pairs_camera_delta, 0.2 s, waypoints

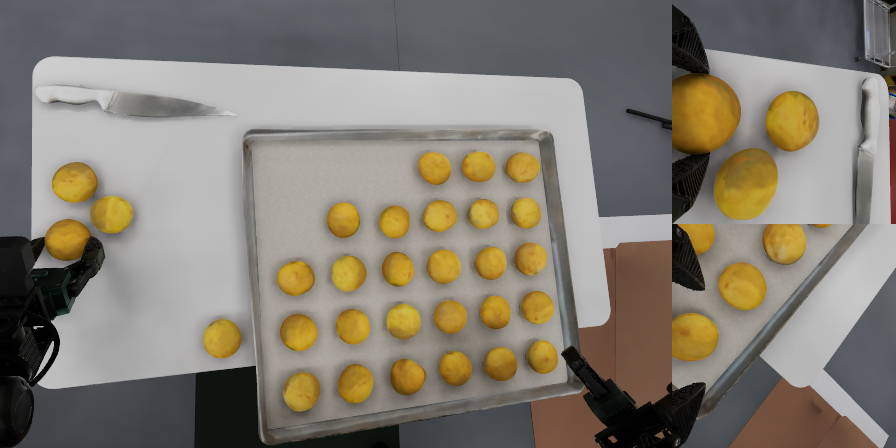R 476 268 838, 14 -25 96, 70 71 8, 83. L -470 26 762, -20 -55 81, 97 -2 23, 70. Camera 857, 23 -11 -97

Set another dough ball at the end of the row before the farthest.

R: position x=+0 y=+0 z=+0 grip=-1 | L: position x=+4 y=-2 z=-13 grip=-3
